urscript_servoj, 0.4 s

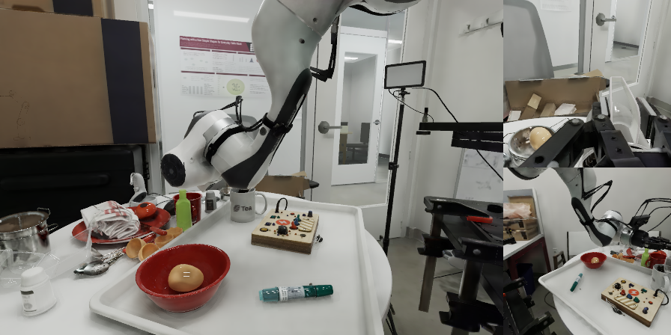R joints 13 68 -15 -74 -74 98 -42, 686 -227 205, 0 -100 -4, -100 0 4, 26. Camera 345 492 322, 40 -90 -19, -91 -41 0
servoj([0.2244, 1.1852, -0.2563, -1.2897, -1.2976, 1.7042, -0.7313])
rq_move(173)

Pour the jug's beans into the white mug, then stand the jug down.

servoj([0.2735, 1.3147, -0.3087, -1.1721, -1.3362, 1.5798, -0.6976])
rq_move(254)
